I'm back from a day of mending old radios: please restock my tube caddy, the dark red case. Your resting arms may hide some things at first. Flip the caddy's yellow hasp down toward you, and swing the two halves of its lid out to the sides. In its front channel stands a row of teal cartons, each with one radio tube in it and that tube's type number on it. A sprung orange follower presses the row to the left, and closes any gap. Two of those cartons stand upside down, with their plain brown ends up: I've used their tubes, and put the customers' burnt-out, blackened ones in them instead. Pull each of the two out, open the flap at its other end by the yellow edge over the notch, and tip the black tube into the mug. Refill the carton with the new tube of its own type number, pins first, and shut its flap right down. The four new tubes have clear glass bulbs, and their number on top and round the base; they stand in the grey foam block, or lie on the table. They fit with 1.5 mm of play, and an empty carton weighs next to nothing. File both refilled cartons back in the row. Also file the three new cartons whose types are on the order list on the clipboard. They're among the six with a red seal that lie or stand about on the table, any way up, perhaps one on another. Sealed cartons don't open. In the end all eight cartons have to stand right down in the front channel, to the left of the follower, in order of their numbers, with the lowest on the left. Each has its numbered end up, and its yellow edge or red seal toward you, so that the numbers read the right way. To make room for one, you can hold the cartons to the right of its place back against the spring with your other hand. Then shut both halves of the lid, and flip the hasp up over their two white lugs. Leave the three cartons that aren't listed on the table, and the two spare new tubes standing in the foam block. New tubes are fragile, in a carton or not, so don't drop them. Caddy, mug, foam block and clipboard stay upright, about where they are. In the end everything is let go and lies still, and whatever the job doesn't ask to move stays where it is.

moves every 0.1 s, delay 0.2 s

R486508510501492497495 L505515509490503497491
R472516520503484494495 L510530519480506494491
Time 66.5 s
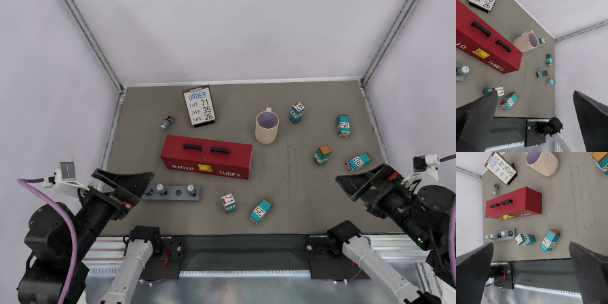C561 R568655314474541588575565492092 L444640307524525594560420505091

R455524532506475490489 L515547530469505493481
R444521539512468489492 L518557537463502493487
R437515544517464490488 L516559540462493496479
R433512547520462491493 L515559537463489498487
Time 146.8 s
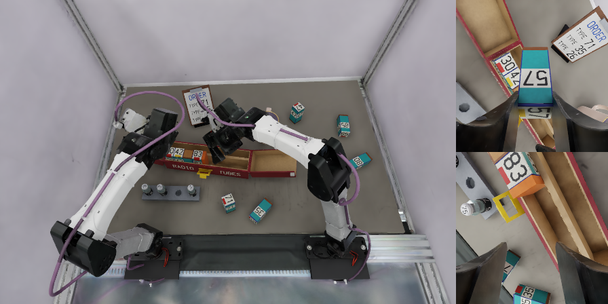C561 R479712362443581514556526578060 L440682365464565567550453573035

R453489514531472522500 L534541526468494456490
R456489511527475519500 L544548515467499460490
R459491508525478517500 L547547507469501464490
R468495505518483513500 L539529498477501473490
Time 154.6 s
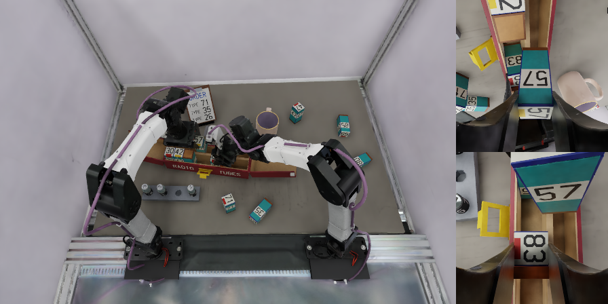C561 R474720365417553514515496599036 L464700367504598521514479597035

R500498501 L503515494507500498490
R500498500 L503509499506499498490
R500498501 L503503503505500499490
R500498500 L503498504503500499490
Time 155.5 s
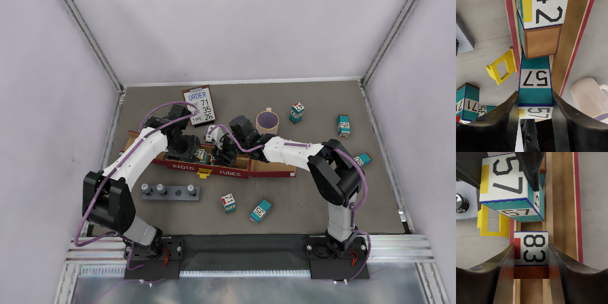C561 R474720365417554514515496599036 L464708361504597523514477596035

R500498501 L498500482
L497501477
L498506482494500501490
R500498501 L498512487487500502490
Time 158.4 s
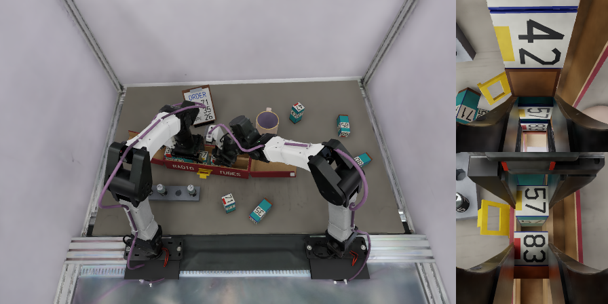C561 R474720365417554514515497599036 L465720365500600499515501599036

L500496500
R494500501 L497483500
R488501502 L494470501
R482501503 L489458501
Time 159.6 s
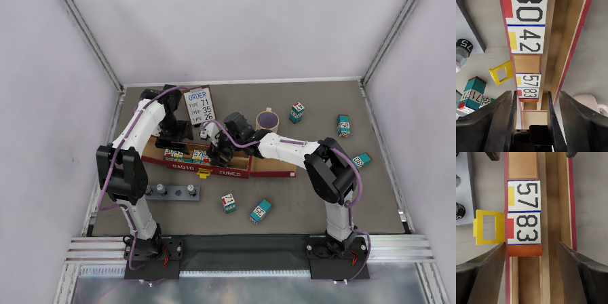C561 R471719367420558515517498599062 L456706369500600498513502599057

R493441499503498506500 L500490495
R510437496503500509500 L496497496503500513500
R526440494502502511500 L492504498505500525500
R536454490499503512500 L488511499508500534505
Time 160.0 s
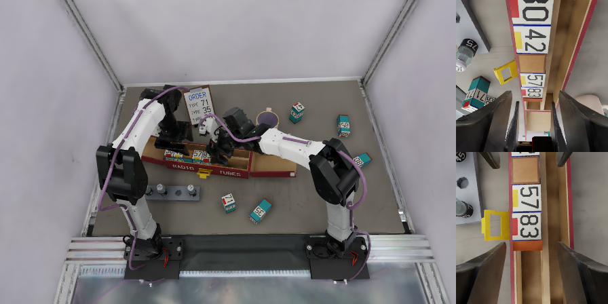C561 R472711366421559514517499599062 L455706368500600497514503599057

R541469490497504512500 L483515502511498539505
R523487491496501509500 L479513504509495530500
R504497492497498507500 L479512503506494521500
R490500495498496506500 L481510503503494513500
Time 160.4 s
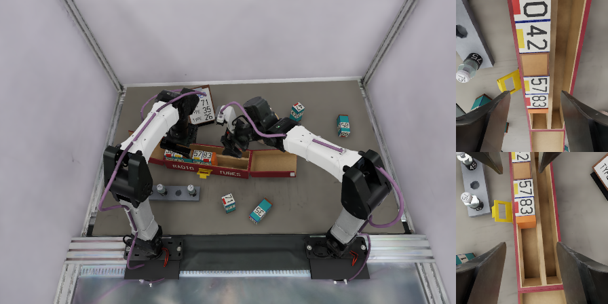C561 R486696365418553521524499597062 L457707366475597504520501598061

R488502496499496505500 L484510502501495509500
R488502496499496505500 L488510501500496507500
R488502496500497505500 L490510500500496506500
R489501499500497505500 L492509500499496505500
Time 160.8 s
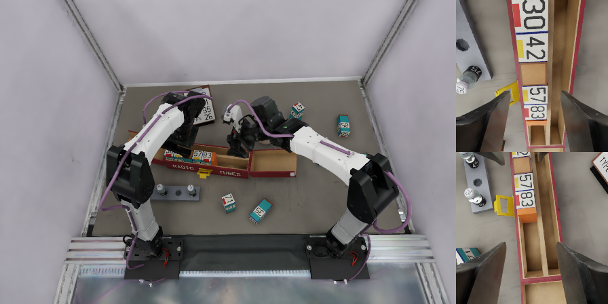C561 R489695364417552520525501597062 L455708367465593508518499598061

R491500501501498504500 L494507500499497503500
R491497503502499504500 L497505501
R493498503502499502500 L499503500
R495500502
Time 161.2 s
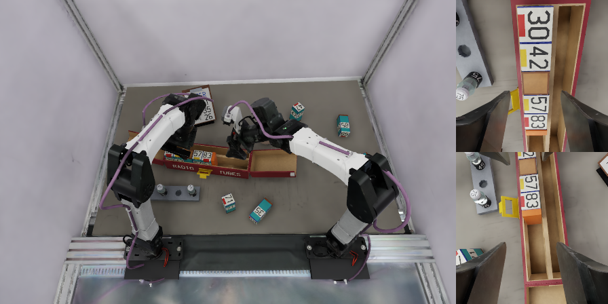C561 R487695363415550518523504597062 L453710367461592506515500599061

R498502500
hold
hold
hold
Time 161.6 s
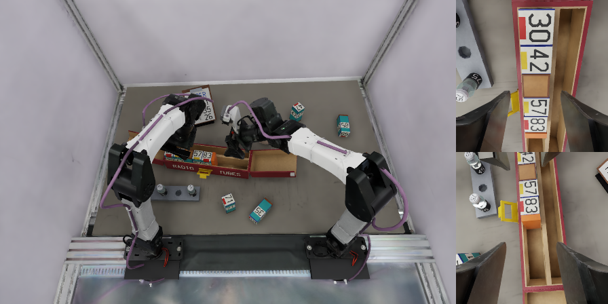C561 R486696364415549518522503597062 L453710367460592506514500599061

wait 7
L500511501
L500521501
L500530501
R500498501 L501532504
R500498501 L502521506
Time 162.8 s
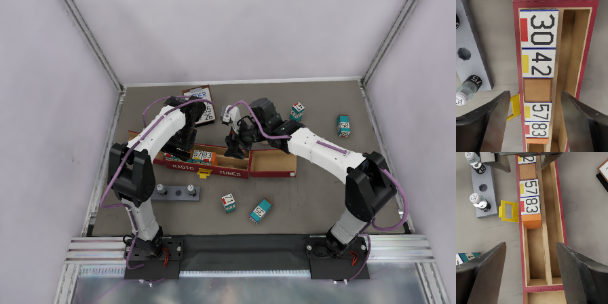C561 R486696363415549517522504597062 L452714366460591504514502599061

R500498501 L503510508503501498500
R500497502 L503502507503501498500
R500497502 L502500505
R499497502 L502499502
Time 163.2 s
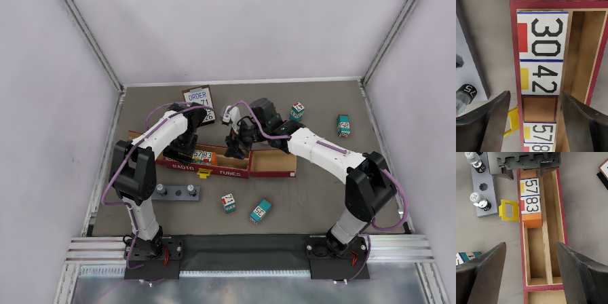C561 R486696363415549517522504597062 L452720366460591504514502599061

R499497502 L501499501
R500498501 L501499500500501499462
L501499500500501500462
L500499500500500500472
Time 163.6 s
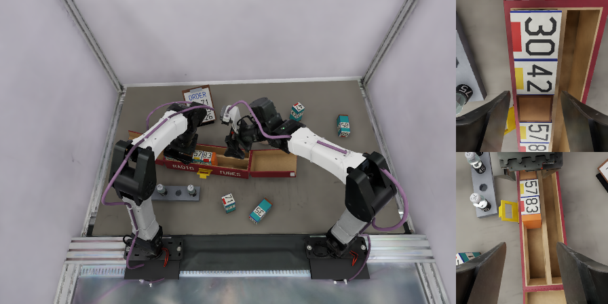C561 R486695364415549517522503598062 L452720367460592505514500599057

L500499500500500500489
L500499500500500500489
L500499500500500500489
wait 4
L503494499
L505489499
L505480499
L506472499
L504475499
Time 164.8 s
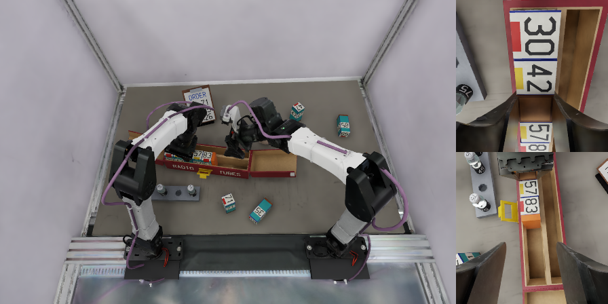C561 R486695364415549518522503597062 L452720367460592505514500599035

L504483499
L504490498
L504492499
L504492499
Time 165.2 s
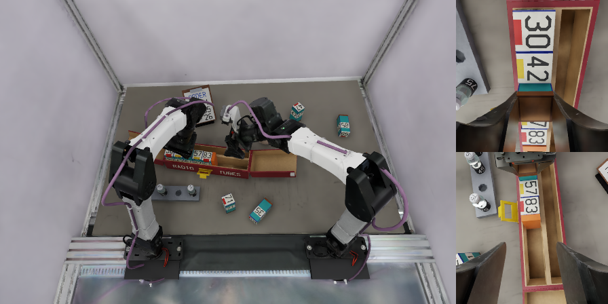C561 R486695364415549518522503597062 L452715367460592505514501599035

L504492499
L504493499
L504495499
L504498499
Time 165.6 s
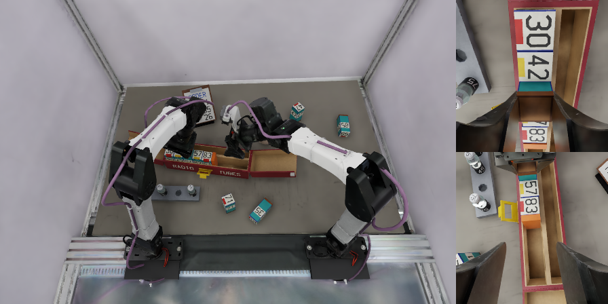C561 R486695364415549518522503597062 L452714367460592505514501599035

L503499500
L503499500
L503500500
L503500500
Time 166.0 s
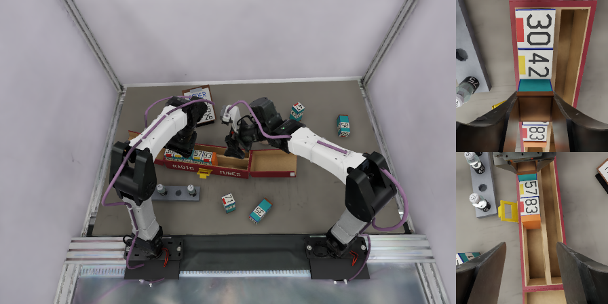C561 R486695364415549518522503597062 L453714367459591505514501599035

L502499500
L502499500
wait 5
L502483500
L503467500
L503451500
L502445499501500499490
L501450498506500497490
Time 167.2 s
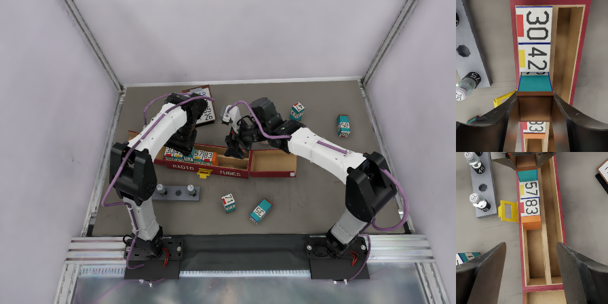C561 R486695364415549518522503597062 L453708367460591506514500599035

L500458495508500496490
L499477494506500497490
L496487498504499499490
L491497502502498502490
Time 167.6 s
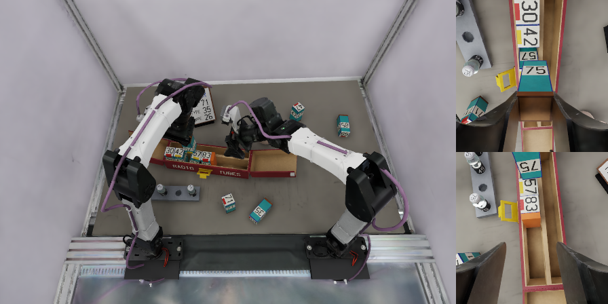C561 R486695364415549518522503597062 L456691367466593513515492599035

L490503505500498504490
L489504505500498505490
L488504505501498505490
L489504505501498505490
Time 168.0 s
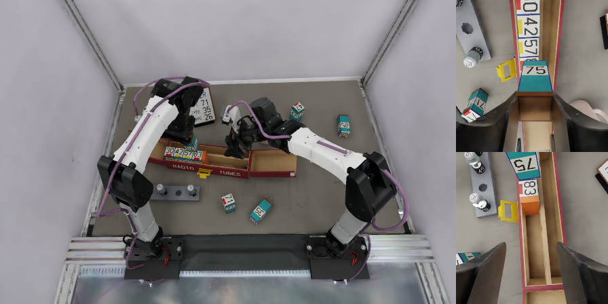C561 R486695364415549518522503597062 L457688366469594515515489598035

L491504505501499505490
L492504504500499504490
L494504504
L496505503
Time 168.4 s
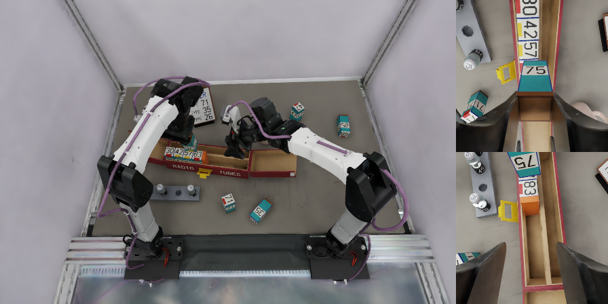C561 R486695364415549518522503597062 L456688366467593516515489598035

L498505502
L500504501
L501503500
L501502500
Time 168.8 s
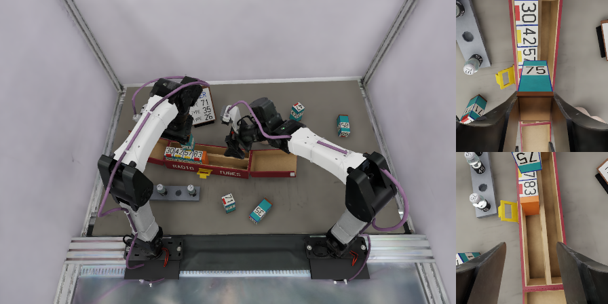C561 R486695364415549518522503597062 L455689367465592515514489598035

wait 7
R485488492511500504505 L513500490501505489490
R470476484521501507505 L526500480502509479490
R459466479527502510507 L536497472503514472490
R455457483530503514500 L542485473508516466490
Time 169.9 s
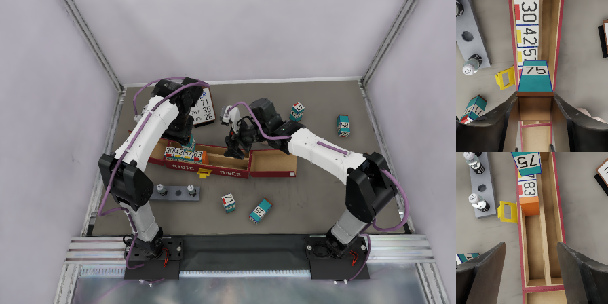C561 R485695362415548519522500598064 L456692366466593514515491598035

R471465500522506512500 L535481484509513473490
R487479511514507508500 L527485493507510481490
R497489515508506504500 L519489502504507489490
R500494512505505502500 L514494502503505493490
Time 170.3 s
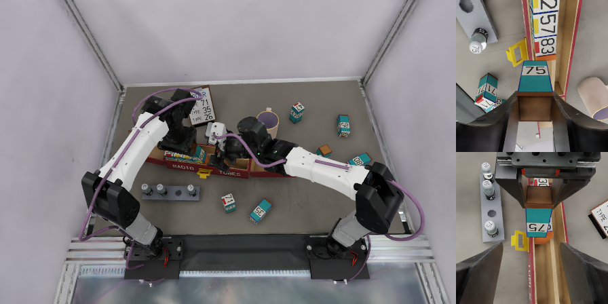C561 R472686352409534525519480596069 L462691357490598518521485597035

R501497510503503501500 L510494500502504495490
R501498508502503500500 L508495500502503496490
R501499506 L506495499501503497490
R500500504 L504495499501502498490
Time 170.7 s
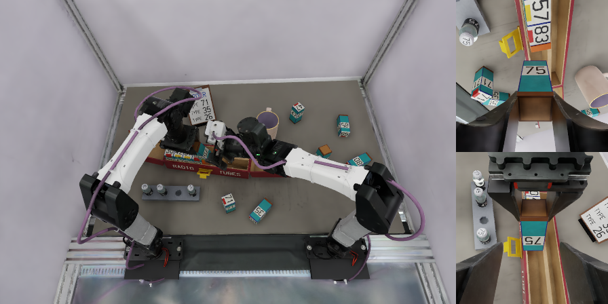C561 R472684355410531530523477594069 L465690358496598520523482596035

R500500503 L502496499
L501496500
L500496500
L500496500
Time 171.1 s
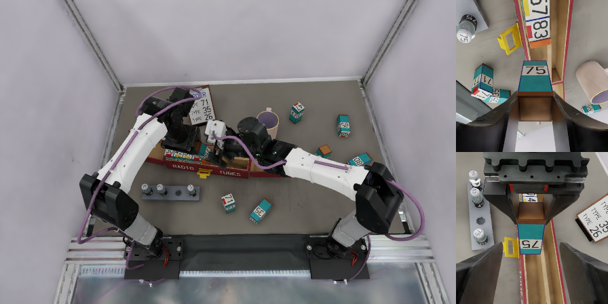C561 R472684355410530531524476594069 L466690357498598520524481595035

L500496500
L499496500
L500497501
L500498501
hold
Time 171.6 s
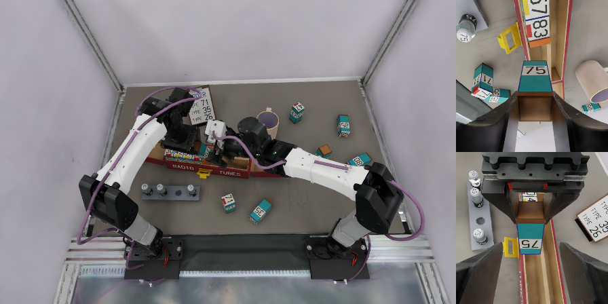C561 R472684356410530531524476594069 L466689357499598520524481595035

hold
hold
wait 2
R491507504
R483514508499501500500
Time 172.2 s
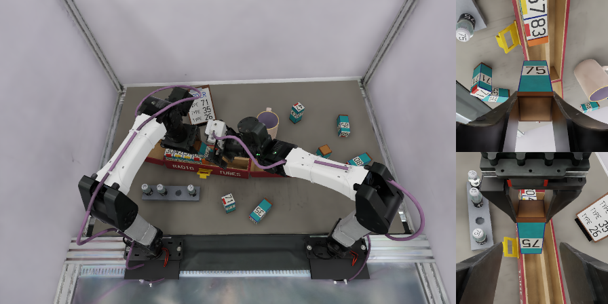C561 R472684356410531531525476594069 L466689358499598521524480595035

R477520511
R475520510
R483509507
R488496503501502503500
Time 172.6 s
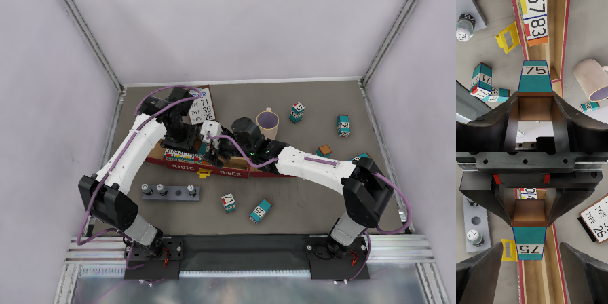C561 R469691359411533531524477594069 L466689358499598521524480595035

R492487499502501504500
R493485498502501504500
R494489496501500503500
R495491495
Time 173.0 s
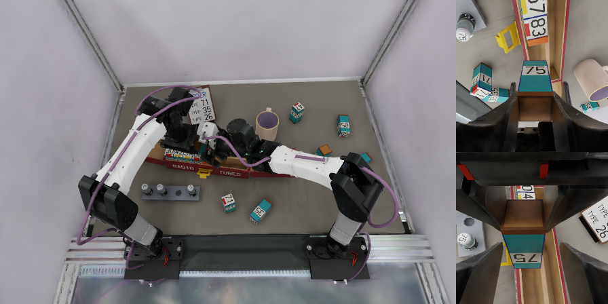C561 R466694361412534533526476594069 L466689358499598521524480595035

R495492495500500503460
R497493497500500502460
R499495499500501502466
R501496501500501501489
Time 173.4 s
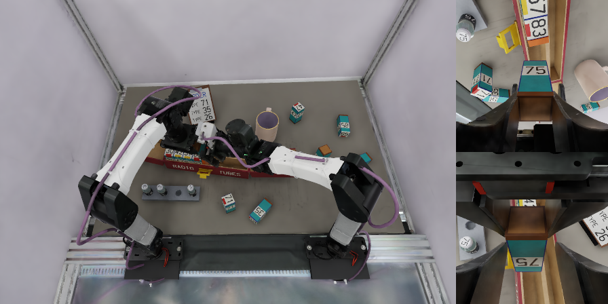C561 R465692360411532532525476594047 L466689358499598521524480595035

R501496501500501501489
R501496501500501501490
R501496501
R501496501
R501496501
R501496501
R501496501
R501496501
R501496501
R501496501
R501497501
R501497500
R501497500
R500497501
R500497501
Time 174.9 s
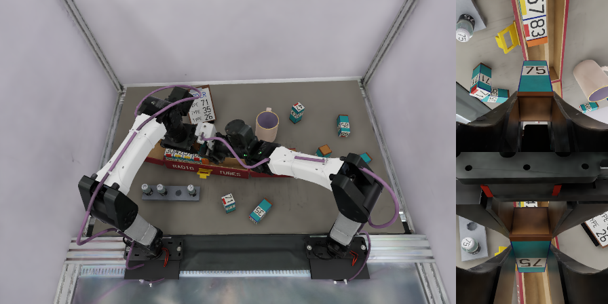C561 R465692360411532532525476594035 L466688358499598522524479595035

R500497501
R500497501
R500497501 L499501500500500500521
R500497501 L499501500500500500521
R500497501 L499501500500500500519
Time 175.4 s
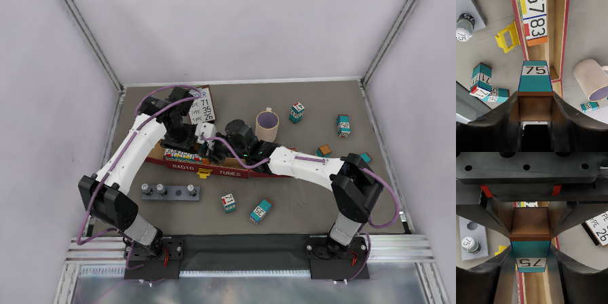C561 R465692360411533533526477594035 L466688358499598521524480595036

R499505499501497498490
R499513498500497496490
R498514498500497496490
R498514497500497496490
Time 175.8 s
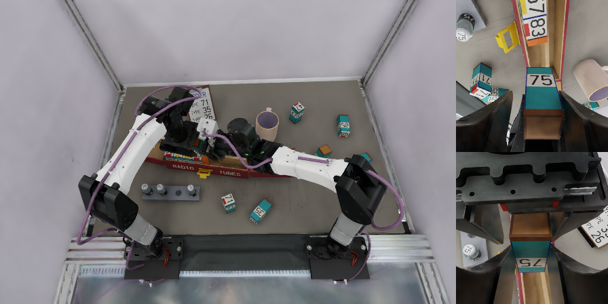C561 R465688361411528535530478593035 L466689358499598521524480595055

R499514498500497496490
R499514499500497496490
R499513499499498496490 L495487497
R499511498499499497490 L490473496
R514513492494500488490 L487461495
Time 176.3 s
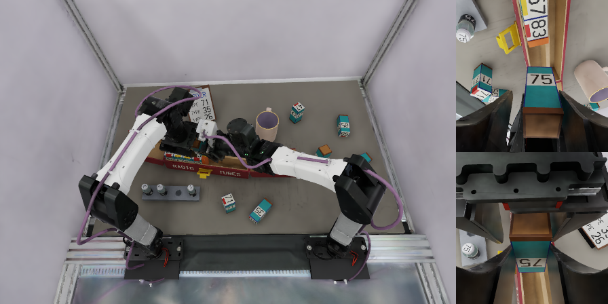C561 R465689360411529534528476593035 L466689358498598521524480595056

R528514487489502480490 L484454497
R541518482485503471490 L488469496
R551521477484504466490 L493485494
R558524475483504462490 L497496494497501501500
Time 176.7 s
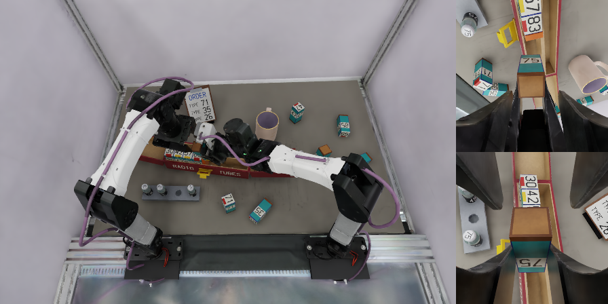C561 R467695359415542531524479595035 L462679358499597523523477595056

R564528473482504459490 L498497497
R566530472482503457490 L499496500
R567537471481502455490 L500495501
R569543469480501453490 L500495502
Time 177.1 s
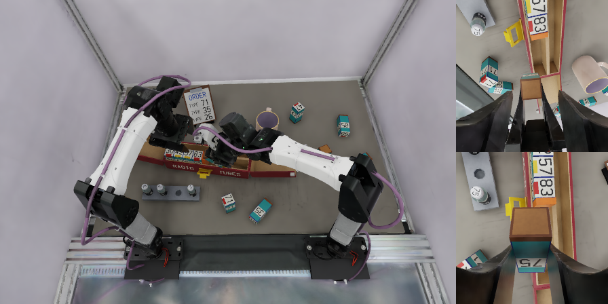C561 R479698354432569525520485597035 L461678356498598520524481595056

R571542467480500452490 L500496502
R571535466481498453490 L503499487510508502500
R571528466481497454490 L505503472518516505500
R568523467482495456490 L509506459526524507500
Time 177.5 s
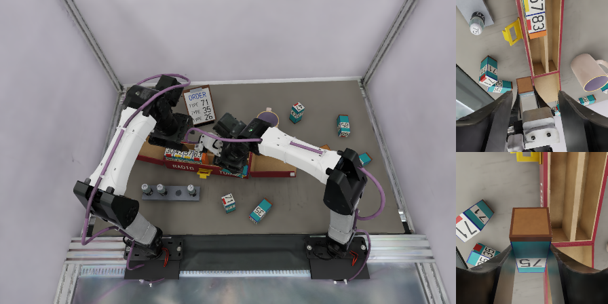C561 R494710348463592511517495598035 L461676356499598521525480595056

R564519468483494458490 L513500458534528507500
R549510475488495469490 L516500469537530506495
R536501481492496478490 L519506477535530507495
R525494488496498487490 L524511483534530507494
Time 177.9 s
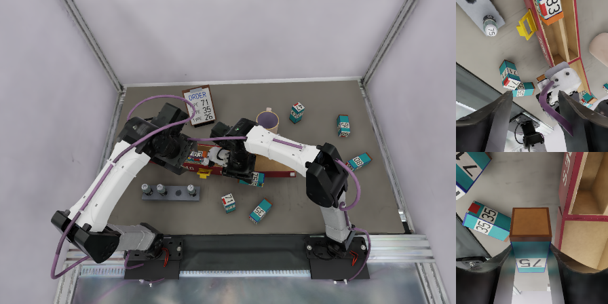C561 R509719341497600495514506599035 L464679339502592539549465580055

R518493491498498490490 L529513485533530506500
R516495492499499492490 L534514486533529505500
R515495492499499492490 L539513488534529503500
R513496492499499493490 L548515490535527503495
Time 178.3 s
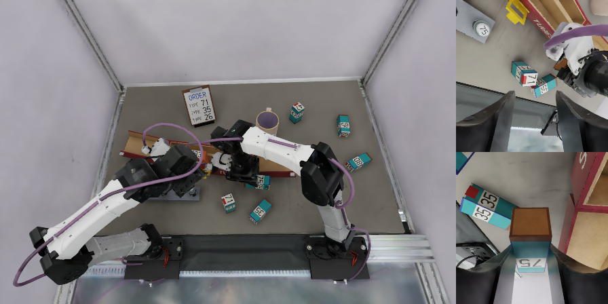C561 R513720339506599491512508599035 L470685326515579559575452545050

R511497493499499495490 L555518491537526503495
R508498495499500496490 L566520495539520504492
R505499497 L575522498540516505495
R503499498 L581520505541507505493
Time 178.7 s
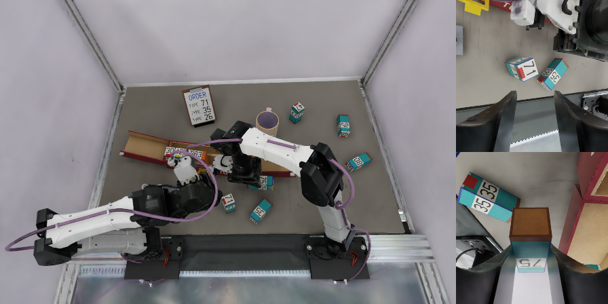C561 R515719338511599491511508599035 L482695317534563570588452501045

L585520509540501504500
L585513515540494502493
L584502518539489498495
L579485520535484492493
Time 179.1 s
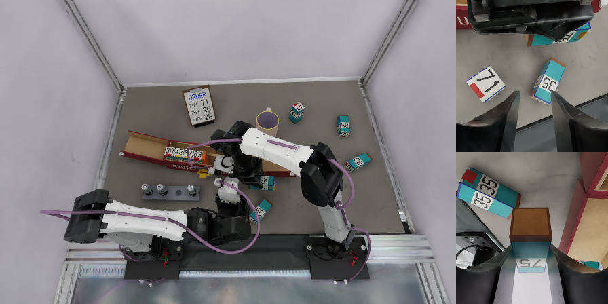C561 R517718337513599490511508599035 L505711316537544582593475471038

L571471519531481486495
L542465514522483485500
L518467508514487486500
L500473504508491489500
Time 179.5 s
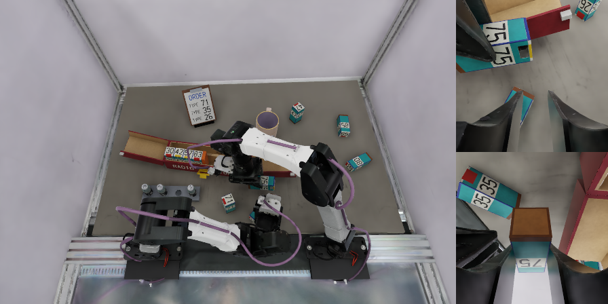C561 R517718337513599490511508599035 L530719321529518594595490472031

L497479501505494491500
L497485499503496493500
L497489499502496495500
L497492498501497496500
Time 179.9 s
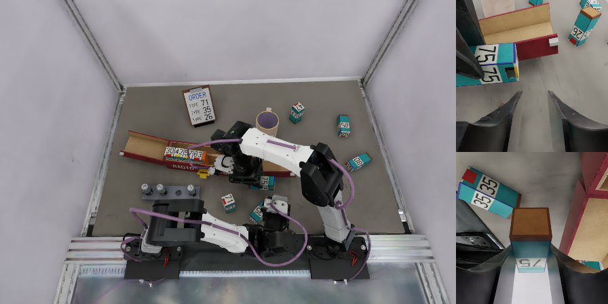C561 R517719337513599490512508599035 L533714323524509597596485478030

L498494498501499497500
L499495499
L500496499
hold
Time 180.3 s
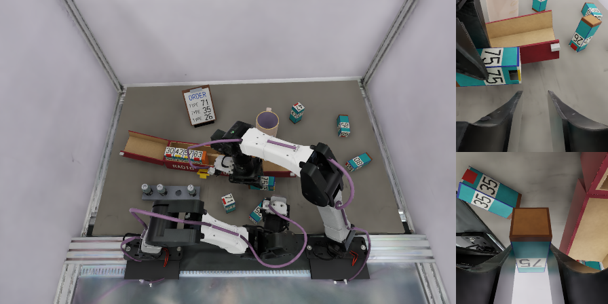C561 R517719337513599490512508599035 L533712323521506598597483480030

L498501500
L498501500
L498501500
hold
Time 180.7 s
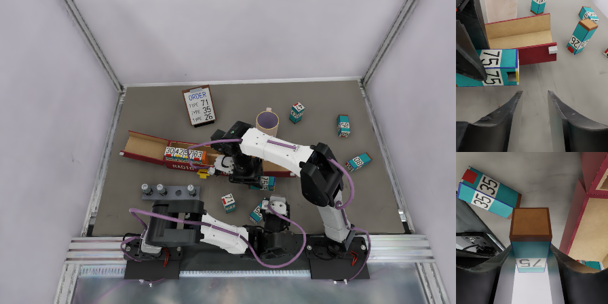C561 R517719337513599490512508599035 L533711323521505598596481480030

hold
hold
hold
L500501504498500501500
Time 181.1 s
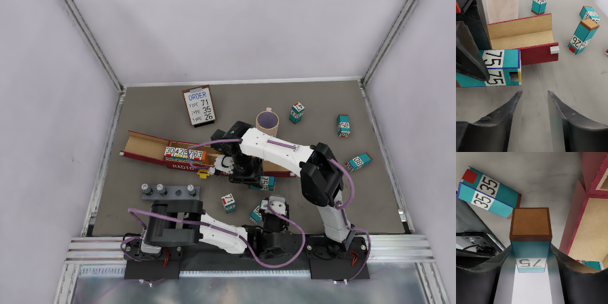C561 R517719337513599490512508599035 L532711323521505598596482480030

L499502509
L498502514497500502500
L498502516496501501500
L498503514497500501500
L499503509
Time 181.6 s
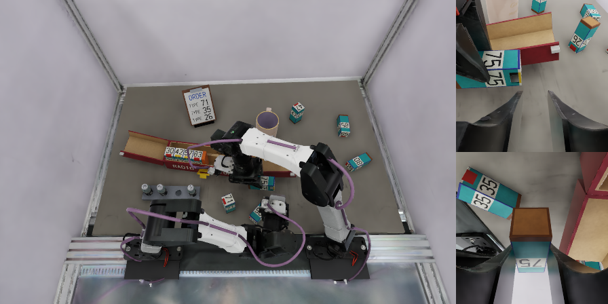C561 R517719337513599490512508599035 L532711324522507597596483480030

L500504504
L500505503
L500505503
L499504503
